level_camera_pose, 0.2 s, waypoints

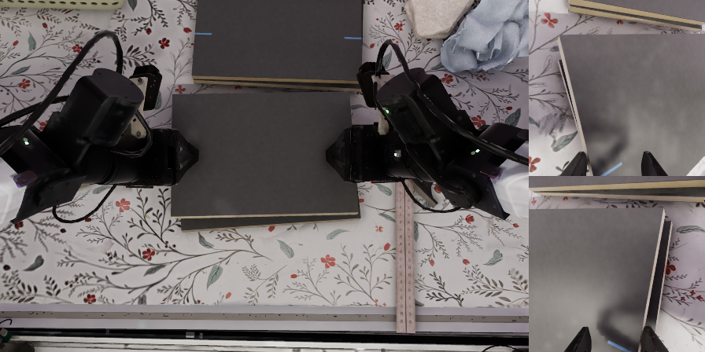R 98 814 286, -52 80 30, 85 48 19, 40. L -120 803 278, 51 81 30, 86 -48 -16, 40. Camera 875, -1 95 30, 100 1 0
R525703321448580530585548519040 L470701319551581530586452484040

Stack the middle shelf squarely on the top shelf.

R520691328437572531578557526040 L477690328562572531578443475039
